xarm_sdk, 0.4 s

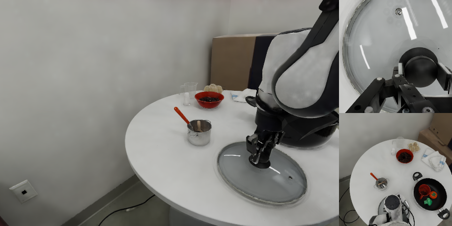R 409 13 50, 0 0 -100, -3 100 0, 46. Camera 161 398 412, 83 -32 -46, -39 -92 -6
arm.set_servo_cartesian([409.4, 13.3, 50.1, -180.0, 0.0, -178.2])
arm.set_gripper_position(461)

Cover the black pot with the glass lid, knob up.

arm.set_servo_cartesian([409.4, 11.0, 115.7, -180.0, 0.0, -178.2])
arm.set_gripper_position(62)
